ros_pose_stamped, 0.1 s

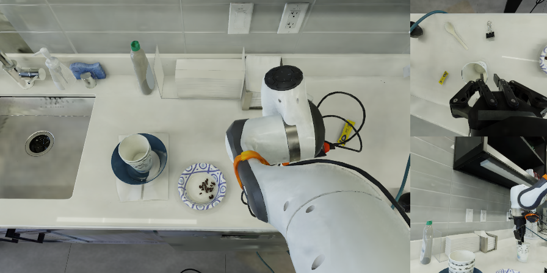R 532 -103 129, 1 -24 -97, -11 96 -24, 32. Camera 204 112 852, 45 1 -89, 2 -100 -1
pose: {position: {x: 0.5316, y: -0.1030, z: 0.1287}, orientation: {x: 0.057, y: -0.991, z: 0.120, w: 0.004}}
gripper: {position: 0.0320}

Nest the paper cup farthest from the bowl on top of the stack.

pose: {position: {x: 0.5358, y: -0.1106, z: 0.0998}, orientation: {x: 0.058, y: -0.991, z: 0.124, w: -0.004}}
gripper: {position: 0.0318}
